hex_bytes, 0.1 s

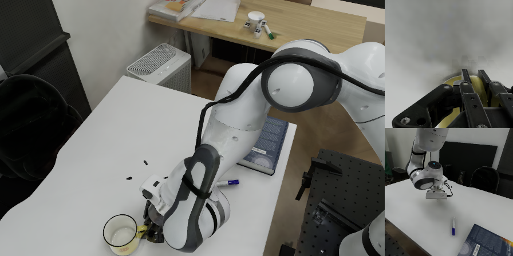R -141 933 380, -45 88 -12, 26 0 -97, 17. Camera 962, 0 76 65, 100 0 0

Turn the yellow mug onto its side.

7F27E17B982F88D878FF5
